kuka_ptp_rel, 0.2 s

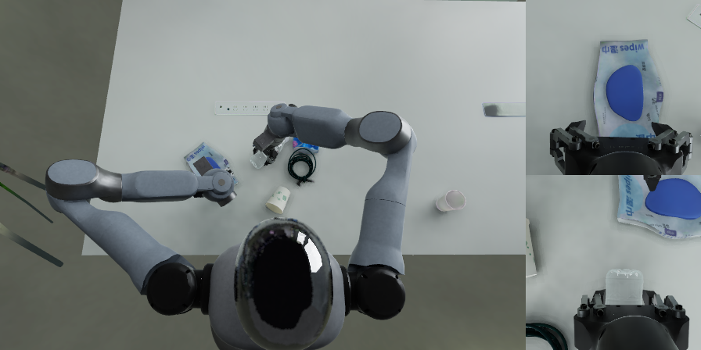R joints -145 -78 81 76 34 -2 -45, 466 38 22, -9 24 -97, 72 69 10, 55. L joints 151 38 -90 -127 -150 -35 -71, 359 207 64, 30 17 -94, 61 -79 5, 100. Camera 28 31 1227, 30 0 -96, 1 -100 1

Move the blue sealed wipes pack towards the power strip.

R: PTP_REL {A1 1.18, A2 0.34, A3 0.15, A4 0.81, A5 0.52, A6 -0.13, A7 -0.71}
R: GRIP(14.9)
L: PTP_REL {A1 0.06, A2 0.07, A3 -0.04, A4 -0.07, A5 0.10, A6 0.03, A7 0.04}
L: GRIP(100.3)
